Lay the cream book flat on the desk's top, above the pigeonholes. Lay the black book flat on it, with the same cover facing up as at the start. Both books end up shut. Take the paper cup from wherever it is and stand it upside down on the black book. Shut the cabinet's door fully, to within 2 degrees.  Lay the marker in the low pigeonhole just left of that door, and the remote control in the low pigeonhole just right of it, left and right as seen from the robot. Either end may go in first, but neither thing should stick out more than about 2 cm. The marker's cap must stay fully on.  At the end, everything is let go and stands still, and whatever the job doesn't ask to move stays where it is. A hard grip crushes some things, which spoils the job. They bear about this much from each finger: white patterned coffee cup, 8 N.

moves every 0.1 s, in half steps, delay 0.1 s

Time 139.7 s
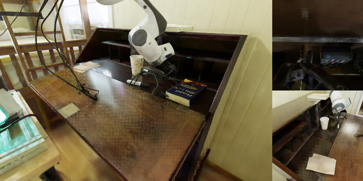C528 R549572444552564557425502566076e434460386

R446454446
R476460440502498506500
R504470437498498509500
R526478433497498511500
R538486434497500513500
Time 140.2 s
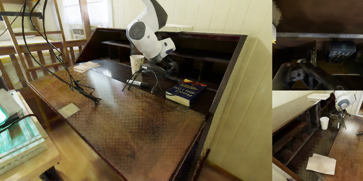C528 R548567433552565555426504567076e431453382

R550490437499500513500
R561494441499502513500
R547500459499502511500
R551508460499502511500
R557512458497502511500
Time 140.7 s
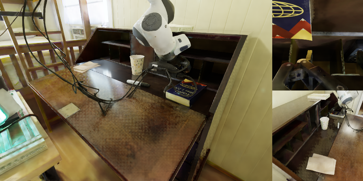C528 R558563421550569552426503567076e433455379

R564512454497502511500
R554510461499502511500
R549512466499502511483
R544512470499502511483
R540510473499502511485
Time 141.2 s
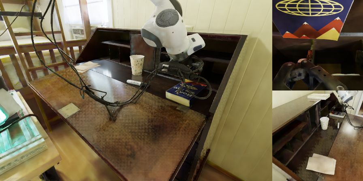C528 R568563412549572550427503568065e437460378

R535510476498502509494
R530510480500502508500
R524512481500502508500
R520512482500500508500
R518510483501500510500
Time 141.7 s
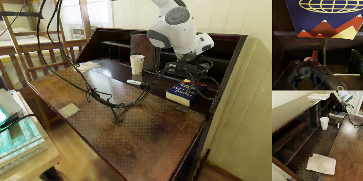C528 R573563409548573548427503568059e439464378

R516510483501502510500
R516510483500502508500
R513510486500502508500
R508510490500502508500
R504510491502502508500
